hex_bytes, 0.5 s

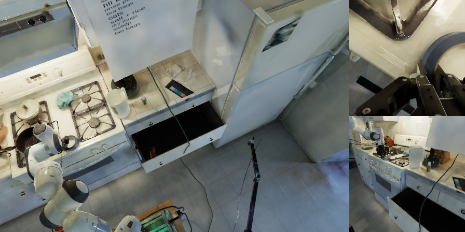R -729 1419 490, -4 100 2, 46 0 89, 18. Camera 1436, 0 89 46, 100 0 0

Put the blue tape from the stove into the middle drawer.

7748215AF800802822FFF
